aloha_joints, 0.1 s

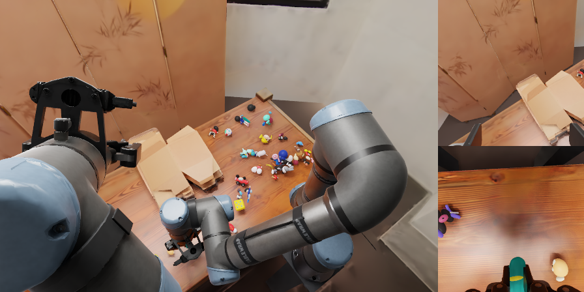R joints -21 -97 -125 -48 90 -112, 283 80 71, 0 0 -100, -1 100 0, 16. L joints -74 -54 -86 -86 71 41, 351 152 664, 72 -14 -68, -42 -86 -28, 87. Camera 19 110 1033, 48 -30 -83, -53 -85 0
[-1.296, -0.946, -1.501, -1.497, 1.241, 0.707, 1.00, -0.374, -1.688, -2.190, -0.839, 1.568, -1.953, 0.19]

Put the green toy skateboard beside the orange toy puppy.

[-1.296, -0.946, -1.501, -1.497, 1.241, 0.707, 1.00, -0.375, -1.732, -2.214, -0.772, 1.569, -1.954, 0.00]
